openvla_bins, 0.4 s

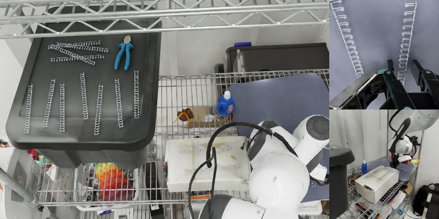R 454 145 1219, 16 29 94, -94 -24 23, 32. Camera 1150, -6 -54 -84

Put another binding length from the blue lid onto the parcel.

128 128 128 128 128 128 93
